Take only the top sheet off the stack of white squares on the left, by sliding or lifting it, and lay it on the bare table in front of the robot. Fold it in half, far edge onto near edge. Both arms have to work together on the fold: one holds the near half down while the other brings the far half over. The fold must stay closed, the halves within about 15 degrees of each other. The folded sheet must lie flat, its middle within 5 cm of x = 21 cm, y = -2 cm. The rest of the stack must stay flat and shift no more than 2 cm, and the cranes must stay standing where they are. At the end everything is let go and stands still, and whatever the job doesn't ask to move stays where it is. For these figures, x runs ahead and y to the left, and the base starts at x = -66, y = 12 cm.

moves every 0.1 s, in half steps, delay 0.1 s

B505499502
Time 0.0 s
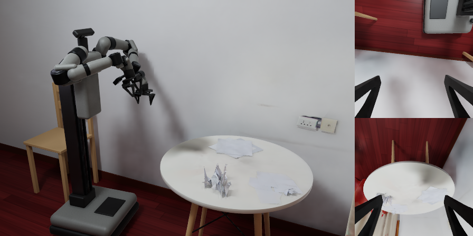C520 R446622677531595496529495596089e358586635 L446664760500600499405500531089e413576829

R503496501 B509498502
R503496501 B514497501
R503496501 B517495502
R503496501 B518495502
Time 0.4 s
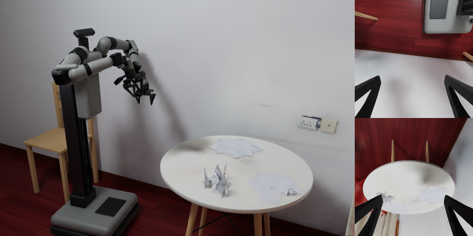C520 R448622676531595496528495596089e361586634 L449664759500600499405500530089e415576828

R503496501 B519494502
B519495502
B519494502
B518495502
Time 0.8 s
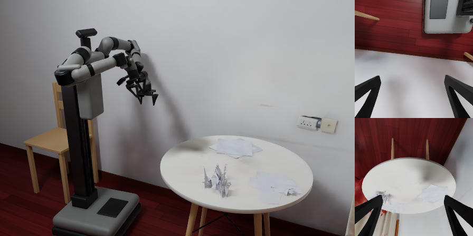C520 R453622674531595496528495596089e365586631 L453664757500600499405500530089e419576826

B518494502
B518495502
B518494502
B518495502
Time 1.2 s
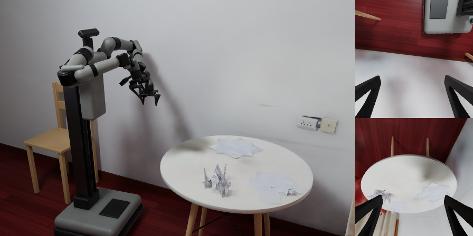C520 R457622671531595496528495596089e370586629 L457664755500600499405500530089e422576824

B518494502
B518495502
B519495502
B519495502
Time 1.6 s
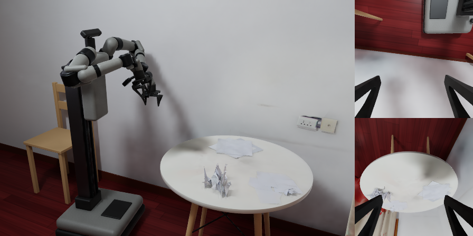C520 R461622669531595496527495596089e374586626 L461664753500600499404500529089e426576821

B519494502
B518494502
B518494502
B518495502
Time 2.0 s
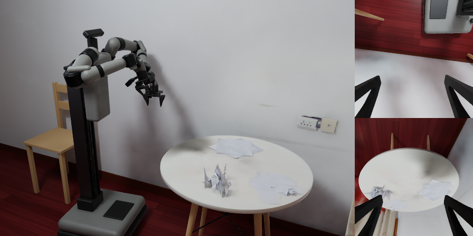C520 R466622667531595497527495596089e379586624 L465664751500600499404500529089e430576819

B518495502
B518495502
B518494502
B518494502
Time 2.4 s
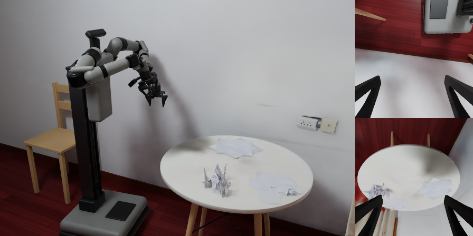C520 R470622665531595497526495596089e383586621 L469664749500600499404500528089e434576817

B519494502
B519495502
B519495503
B518495503
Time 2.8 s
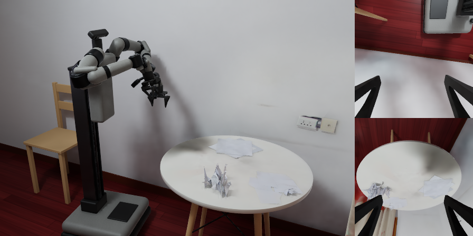C520 R475622663531595497526495596089e388586619 L473664746500600499404500528089e437576815

B518495502
B518494502
B518494502
B519494502
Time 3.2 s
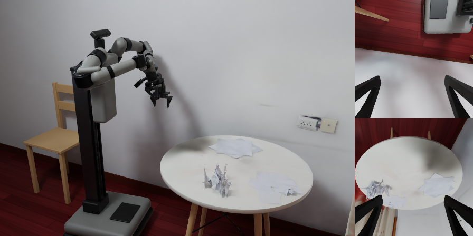C520 R479622661531595497525495597089e393586617 L477664744500600499404500528089e441576813

B519495502
B519495502
B518495502
B518494502
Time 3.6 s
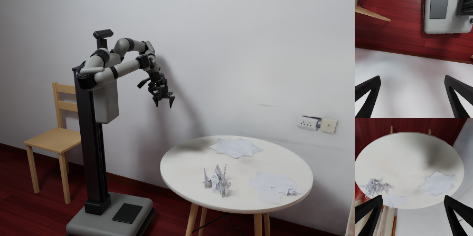C520 R484622659531595497525495597089e397586614 L481664742500600499404500527089e445576810

B518494502
B518494502
B518495502
B518495502
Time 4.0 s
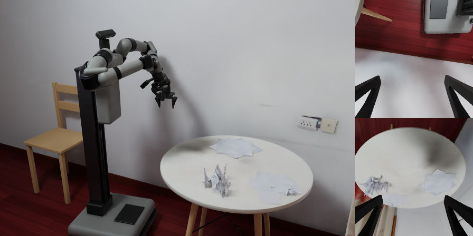C520 R488622657531595497525495597089e402586612 L485664740500600499404500527089e449576808

B518495502
B518495502
B519494502
B519494502
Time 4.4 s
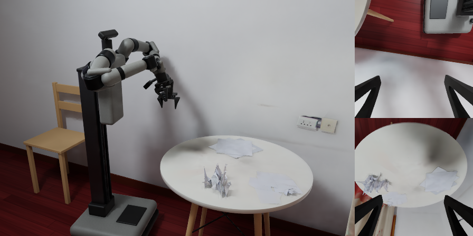C520 R492622655531595497524495597089e407586609 L489664738500600499404500526089e452576806

B519494502
B518494502
B518495502
B518495502
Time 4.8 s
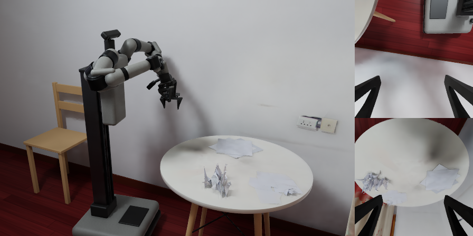C520 R497622653531595498524495597089e411586607 L493664736500600499403500526089e456576804

B518495502
B518495502
B518494502
B518494502
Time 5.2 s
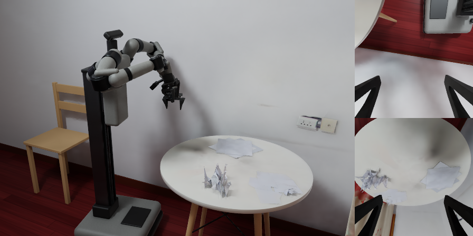C520 R501622651531595498523495597089e416586605 L497664734500600499403500526089e460576802

B519494502
B519495502
B519495502
B518495502
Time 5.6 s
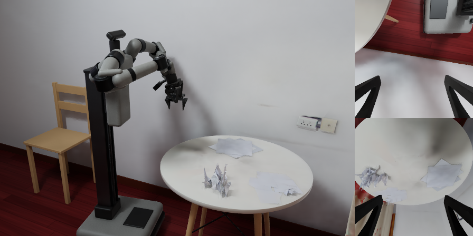C520 R506622649531595498523495597089e420586602 L501664732500600499403500525089e464576800

B518494502
B518494502
B518494502
B518495502
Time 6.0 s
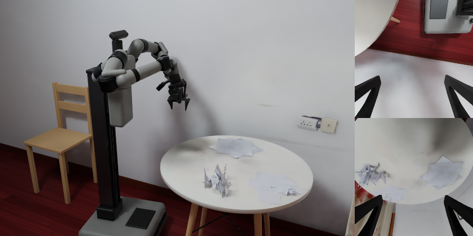C520 R510622647531595498523495597089e425586600 L506664730500600499403500525089e468576797

B518495502
B518495503
B519495503
B519494502
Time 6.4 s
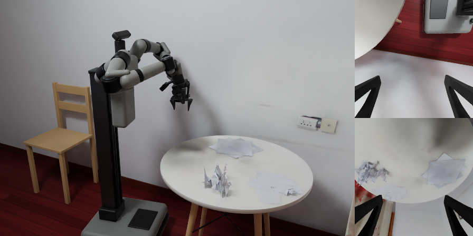C520 R515622645531595498522495597089e430586598 L510664729500600499403500524089e472576795

B519494502
B518494502
B518495502
B518495502
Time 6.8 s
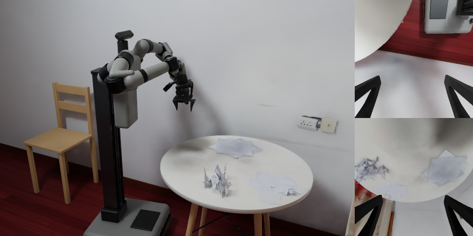C520 R519622643531595498522495597089e435586596 L514664727500600499403500524089e476576793

B518495502
B518494502
B518494502
B518494502
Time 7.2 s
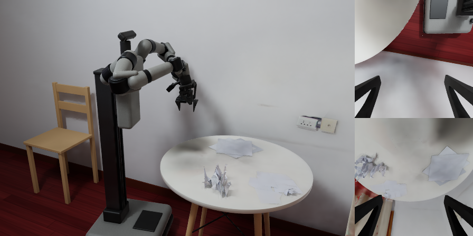C520 R524622641531595498521495598089e440586593 L518664725500600499403500524089e480576791

B518495502
B519495502
B519495502
B519494502
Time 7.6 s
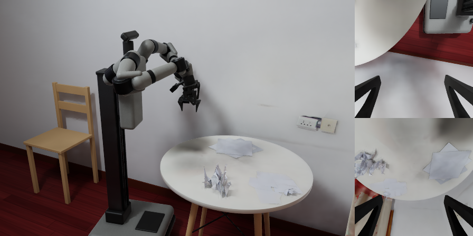C520 R528622640531595498521495598089e444586591 L522664723500600499403500523089e483576789

B518494502
B518494502
B518495502
B518495502
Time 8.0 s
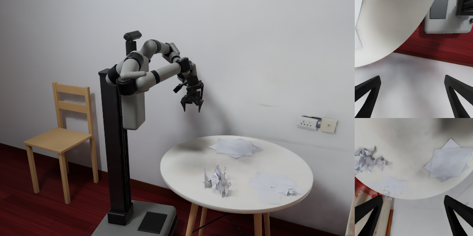C520 R533622638531595499521495598089e449586589 L526664721500600499403500523089e487576787

B518495502
B518494502
B518494502
B519494502
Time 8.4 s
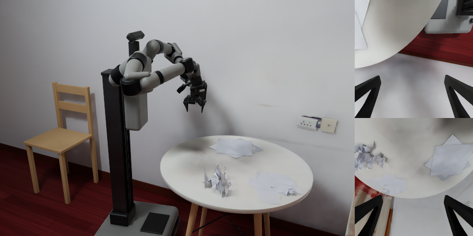C520 R537622636531595499520495598089e453586587 L530664719500600499403500522089e491576785

B519495502
B519495502
B518495502
B518494502
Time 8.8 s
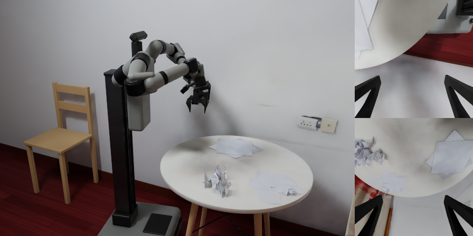C520 R542622634531595499520495598089e459586585 L535664717500600499402500522089e495576783

B518494502
B518494502
B518495502
B518495502
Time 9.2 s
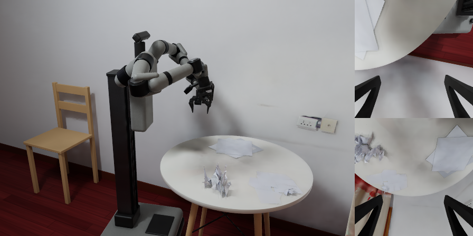C520 R546622633531595499519495598089e463586583 L539664716500600499402500522089e499576781

B518495503
B518494503
B519494502
B519494502
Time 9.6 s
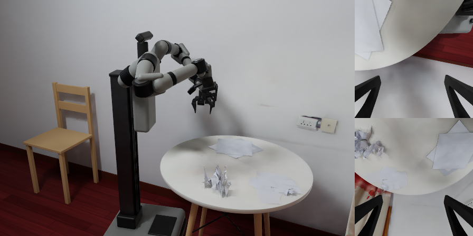C520 R551622631531595499519495598089e468586581 L543664714500600499402500521089e503576780

B519495502
B514496501
B508497501
hold
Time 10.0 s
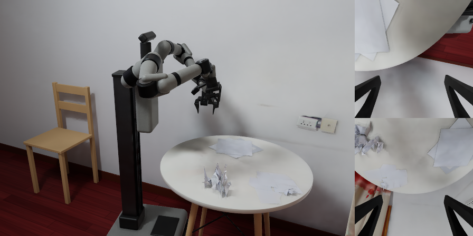C520 R555622629531595499519495598089e471586579 L547664712500600499402500521089e506576778

hold
hold
hold
R505524513500500502460 L518506496492494500460
R508546527499502504460 L537510492484490499460
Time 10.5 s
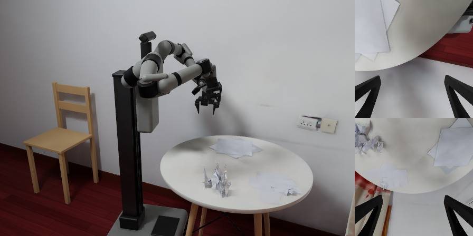C520 R555623630531595499518495598074e473588579 L548663711499600496402500520074e506577778

R508564539499502504460e525524511 L549516498484488499460
R510566539501502504472e523518512 L541520500486488503460
R512544530502502502488 L534516495488490500462e509502494
R516540529 L535514491488492500479e511502492
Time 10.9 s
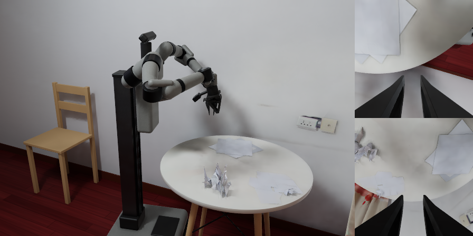C520 R558636637529596498520496598025e478593582 L557667711500599485401501510001e508580778

R512556536500502502500e524520515 L540510488488494500500
R507572542e526516517 L552508487485492497500
R512560536 L543518489485492499500
R520550535500502498500 L537522490488492500500
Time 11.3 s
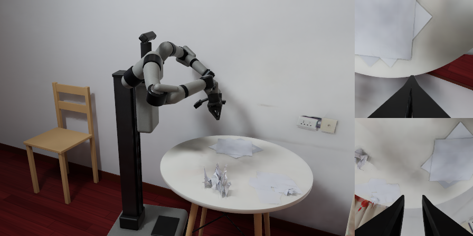C520 R559647643527596497521498598025e482598585 L566668710501597477400503506000e510582777

R510564539 L538516488488490500500
R502552528e517508515 L526510488490494500500
R505546523503502504500e519500512 L527512490490496500500
R517546523 L533516491488492500500
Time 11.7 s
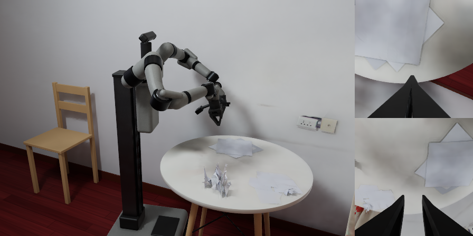C520 R560659649524597497521497598025e486604589 L572671709502596471400503501000e512586776

R517560531500502502500 L539516492488490500500
R499548533 L523512491492494500500
R502546528 L520512490490496500500
R510556527500502500500e519520523 L530514488485492499500
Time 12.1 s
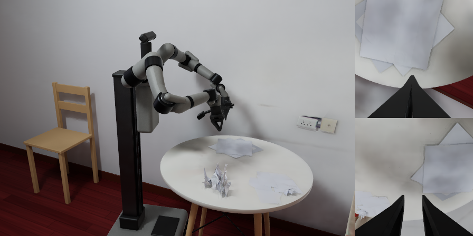C520 R563668653524597496522498597025e489609593 L578673707503593464400502496000e513590775

R507566531e520522527 L535516493485490499500
R502558530501500504500 L527516490486492501500
R511542524 L523514491488492500500
R506540521 L521510494490492500500
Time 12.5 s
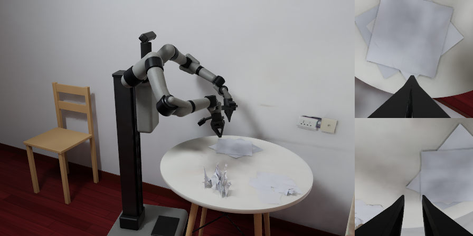C520 R565679658523597495524499597025e492613597 L584676707506590456401502490000e514594774

R498538521501500504500 L517510492490494500500
R499532516 L513508493492494500500
R501524514 L509506496492494500500
R498520511 L509504496492496500500
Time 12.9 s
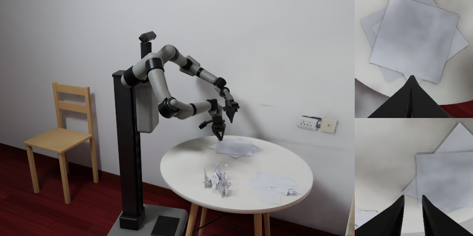C520 R565685660522598495524500597025e494617600 L586677706507587452401500486000e515597773

R496520509502500502500 L510504498494496499500
R498516509 L507506496496496499500
R500514508 L507504494496496499500
R500514508500500502500 L507502496494496499500
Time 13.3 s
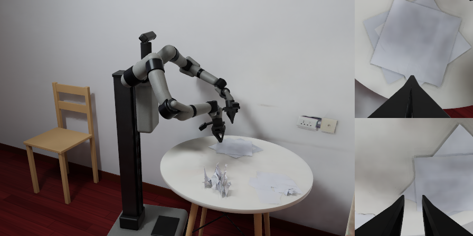C520 R565688661521598496524499597025e494618601 L588678706508586449401500484000e515598773

R498514509 L508502498494496499500
R497512507 L506504499
R495510505 L504504499
R496506503 L504500497
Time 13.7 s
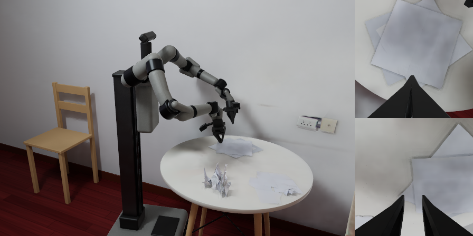C520 R566689662520598495525500597025e495619602 L588678706509585448402500483000e515599773

R497506505
R497504505
R497504505
R496504503
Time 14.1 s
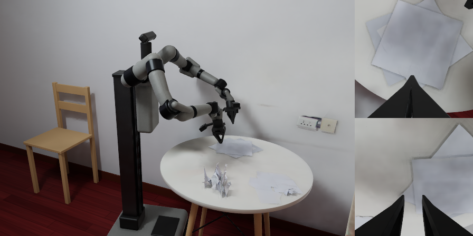C520 R565690662520598495525500597025e495619603 L589678705509584447402500482000e515599773

hold
hold
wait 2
R507512515 L497522513502498500500
R512522530500496500500 L491544524504498501500
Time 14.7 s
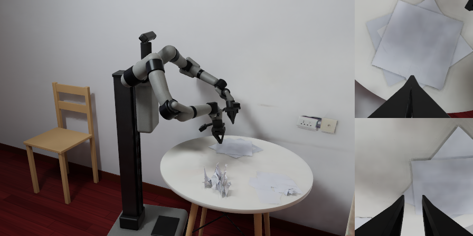C520 R566691663521598495525500597025e495620604 L589678706510584447402501482000e515600773

R512532540500494502500 L485564534507498503500
R514532540502494502500 L486570531509498502500
R510524527 L488552519507498503500
R506520517500496500500 L488546511
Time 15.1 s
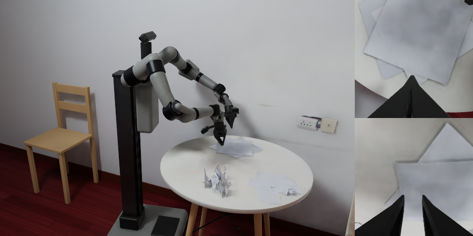C520 R569697669520598497522499598025e498623610 L587690711510586450402499479000e514603773

R505520513 L494542509504500499500
R502522512500496500500 L494542511
R500518512 L495534507504500501500
R501510506 L496520503
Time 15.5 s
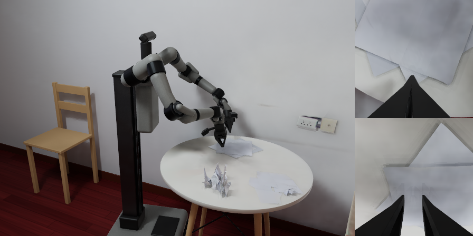C520 R570700672521598497520499598025e499625613 L586697713510587452402499478000e514607772

R500508502500496502500 L498516502
R500508502 L499518504504500499500
R502508498 L497520505
R504504501 L498516502
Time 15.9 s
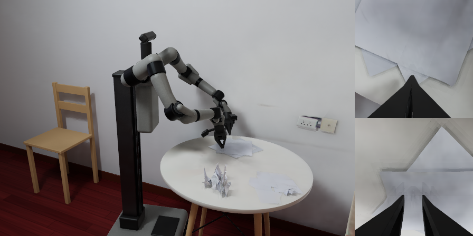C520 R570702672520598497518499598025e500625614 L586700713510587452403499477000e514609771

R502506500 L498516502504500501500
R500506500500498500500 L498514502
R500508500 L498514502
R500508500 L499514504504500499500
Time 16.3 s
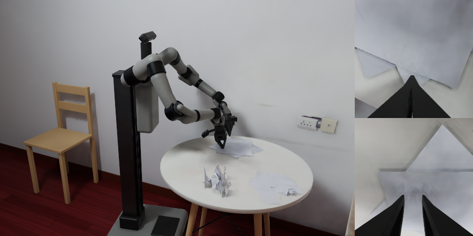C520 R570703672521598497518499598025e500625615 L586702713510588453403499477000e514610770

R500504500 L499510504
hold
L499502504
L499502504
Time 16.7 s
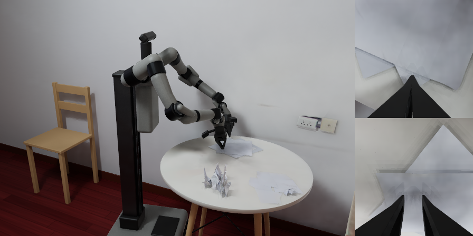C520 R570704672520598498517499598025e500626615 L586703713510588453403499477000e514611769

L499504504
L499502504
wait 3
R500504500 L500506500
R500510500 L500510500
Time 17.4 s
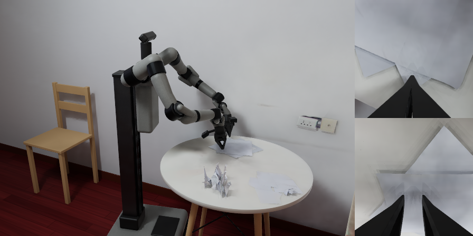C520 R570704672520598498517499598025e500626615 L586703713511588454403500477000e514611769

R500512500 L500512500
R498512500 L497514496
R498512502 L499512494
R498512500 L501510496
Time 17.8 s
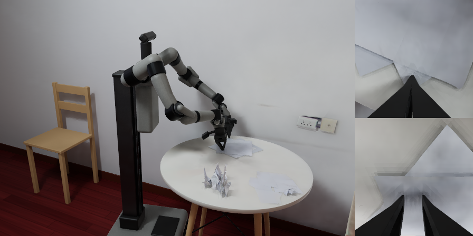C520 R570706672521598497517499598025e500626616 L585706714510589455403499477000e514612769

R498514500 L501510496
R496516499 L495516497
R500500500 L500500500
R500500500500500500500 L500500500500500500500
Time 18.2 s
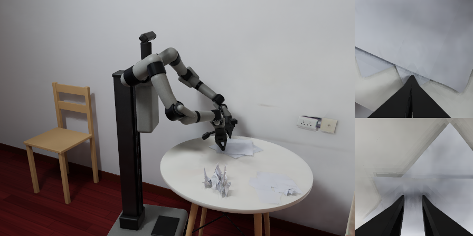C520 R571706673521598498517498599025e501626617 L587706714511588454403501477000e514613768

L500498500
L498500498
hold
hold
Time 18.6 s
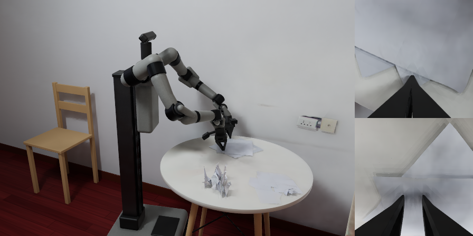C520 R571706673521598498517498599025e501626617 L587706714512588454403501477000e514613768

R500502498498500502500
hold
hold
R492502489
R484502481
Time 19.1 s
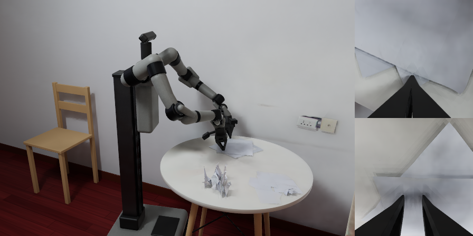C520 R571706673521598498516498599025e500626616 L587706714512588454403501477000e514613768

R473502469500502502500 L500502498
R464508456 L500504498
R460510445498504500500 L500506498
R455508442 L500504498
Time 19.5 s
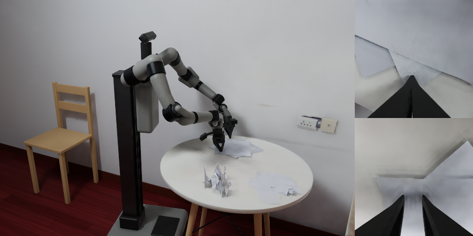C520 R564706665521598498517499599025e495625608 L587706713512588454403501477000e514613768

R449508441498504502500
R448508437
R462512455 L500504500
R462512453500504502500 L500504500
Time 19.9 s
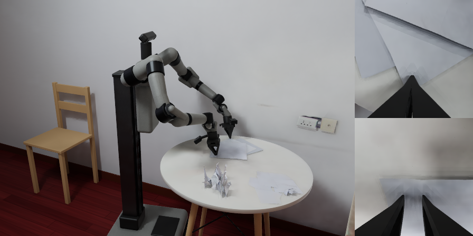C520 R557706656521598497518499598025e488622600 L587706713512588454403501477000e514613768

R454506448 L500504500
R454510446
R459512447 L500502502
R452510445498504502500 L500502500
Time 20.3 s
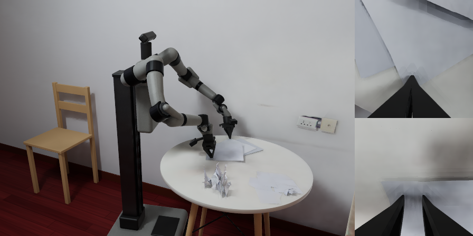C520 R550706648521598498519498598026e482618594 L587706713511588454403501477000e514613768

R455510450 L500502502
R456510446 L500502502
R451510441498504500500
R457510450
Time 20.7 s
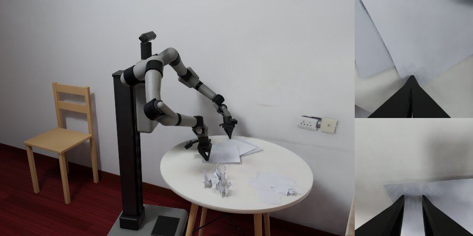C520 R543707639521598498521497598026e476614588 L587706713512588454403501477000e514613768

R460510453
R459508459
R459510459
R466510464
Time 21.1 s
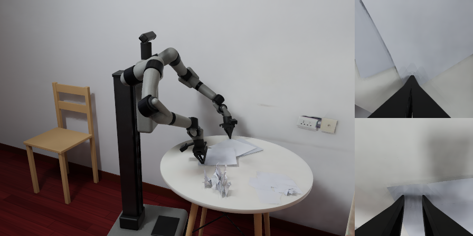C520 R537707631522598498521498598026e471609585 L587706713512588454403501477000e514613768

R470508472499502504500
R470508473
R475508479
R478508484
